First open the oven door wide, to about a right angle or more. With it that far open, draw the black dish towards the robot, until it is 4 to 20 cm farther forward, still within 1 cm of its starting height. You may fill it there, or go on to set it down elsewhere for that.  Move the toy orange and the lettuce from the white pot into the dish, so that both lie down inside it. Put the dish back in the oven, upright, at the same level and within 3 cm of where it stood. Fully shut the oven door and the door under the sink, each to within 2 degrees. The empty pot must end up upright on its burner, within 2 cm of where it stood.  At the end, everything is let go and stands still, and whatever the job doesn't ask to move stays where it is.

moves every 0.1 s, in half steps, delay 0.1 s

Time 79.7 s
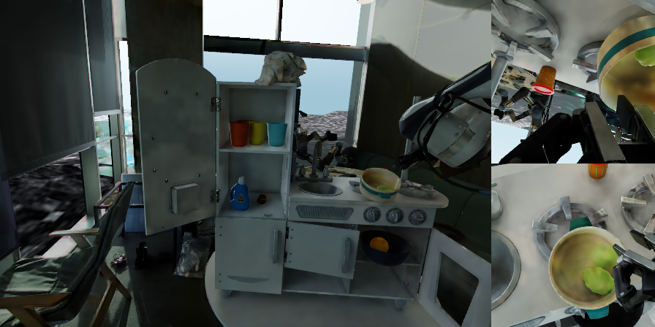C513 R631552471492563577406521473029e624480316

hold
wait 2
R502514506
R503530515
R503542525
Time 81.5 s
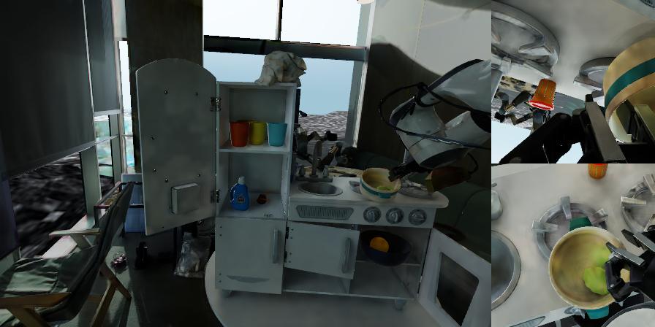C513 R632562477493563578406521474029e613483327

R496500498
R496500498
hold
hold
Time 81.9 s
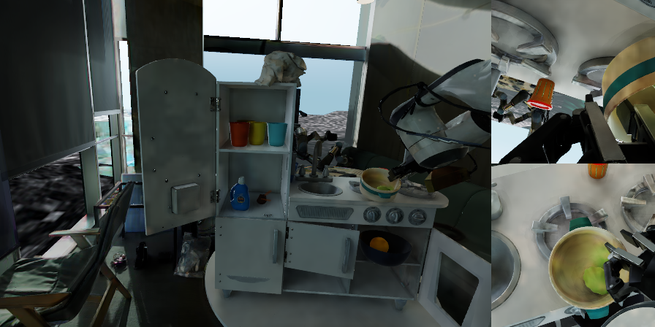C513 R631562477492562578406521474029e613483327

hold
hold
R502500499498500501470
R502500499498500501470
R501500497498500501472
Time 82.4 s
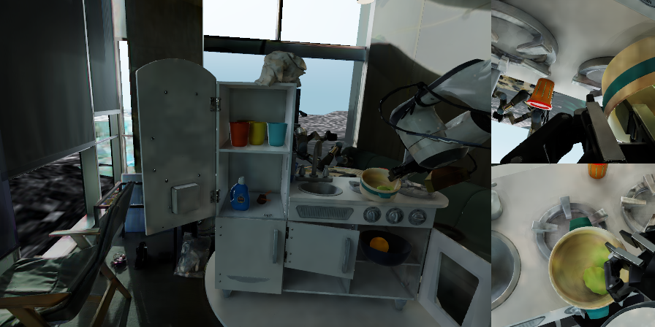C513 R631562477492562578406521474022e613483327

R501500497498500501482
R501500497498500501491
R501500497498500501494
R501500497499500503494
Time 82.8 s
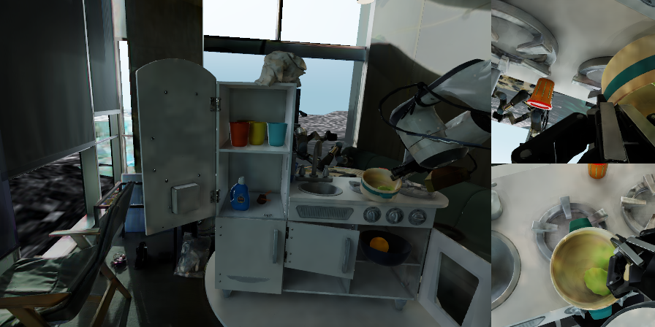C513 R631562477492563578406521473005e613483327

R501500497501502502494
hold
hold
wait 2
R499492498492500503494
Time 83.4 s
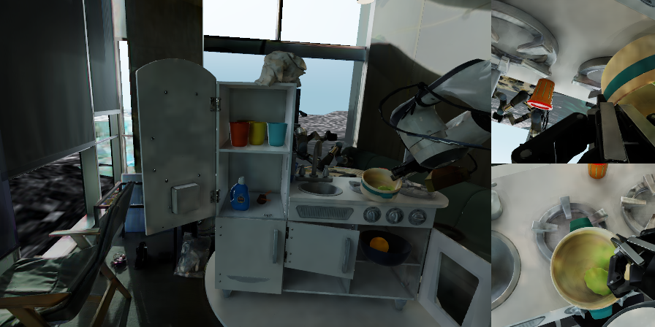C513 R632562477492563577406520474005e613483327

R500482500485500503494
R500476500475502505494
R496474498467506508494
R497478495462510512494
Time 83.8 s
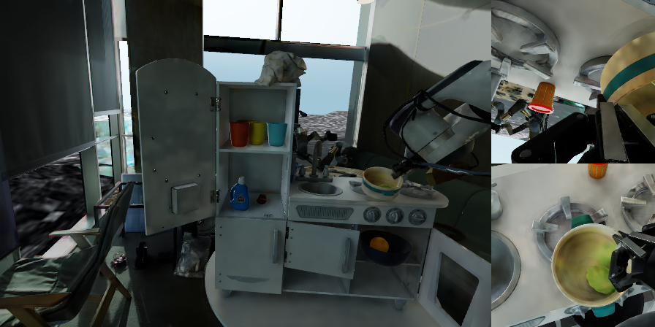C513 R632561477491569572405517473005e614483326

R499478498459514514494
R503478501456516511494
R506480505455518505494
R510482510454518490494
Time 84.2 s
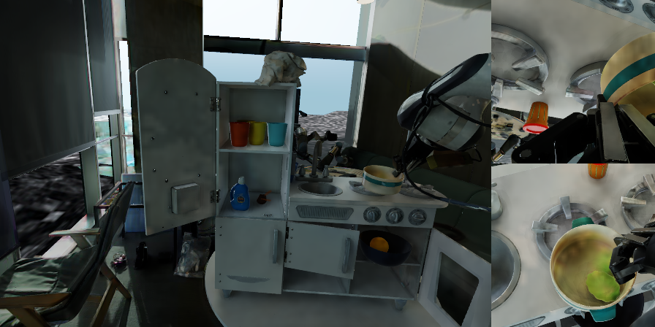C513 R631559474486581557403501474005e615483326

R511486516454516476494
R514488520455514466494
R516492520454512461494
R518492519453512460494
